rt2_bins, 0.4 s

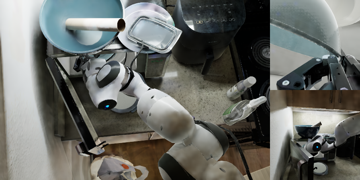R 877 305 137, 91 9 -40, -22 94 -28, 9. Camera 342 252 1126, 27 -10 -96, -34 -94 0

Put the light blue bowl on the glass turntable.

0 131 125 128 129 128 128 255
